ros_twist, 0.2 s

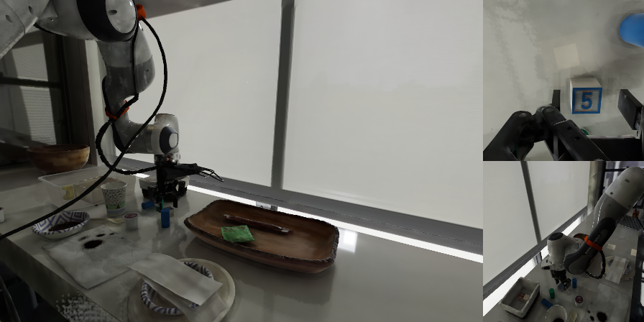R 588 185 34, -2 1 -100, -97 22 2, 62. Camera 1 -468 407, 85 49 -21, 50 -86 3

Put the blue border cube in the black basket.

twist: {linear: {x: 0.002, y: -0.002, z: 0.000}, angular: {x: -0.01, y: -0.01, z: -0.01}}
gripper: {position: 0.062}
